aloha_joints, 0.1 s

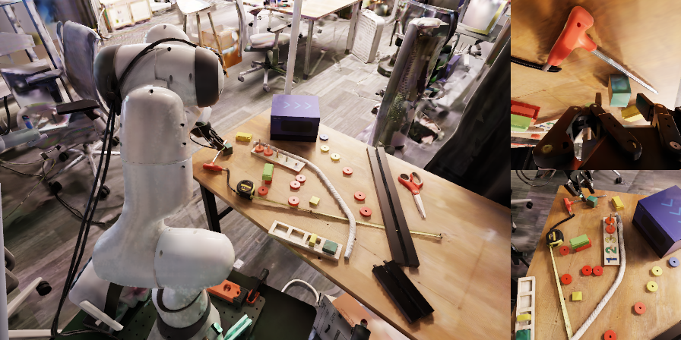R joints 25 26 10 -116 -59 135 117, 569 272 46, 43 -35 -83, 62 79 -1, 49. Camera -183 -295 781, 64 36 -68, 48 -88 -1
[0.428, 0.448, 0.179, -2.017, -1.037, 2.356, 2.037, 0.59]

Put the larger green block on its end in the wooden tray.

[0.442, 0.485, 0.162, -2.002, -1.088, 2.372, 2.089, 0.58]
